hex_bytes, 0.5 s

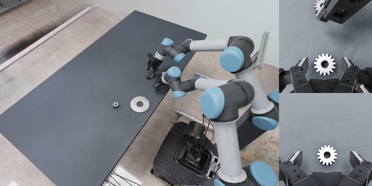R 83 1024 964, -40 90 -18, -41 0 91, 85. L 148 1040 853, -23 90 38, 85 0 53, 61. Camera 1081, 0 80 60, 100 0 0

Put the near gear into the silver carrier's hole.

8008008008008008000137F48048188008008005E6
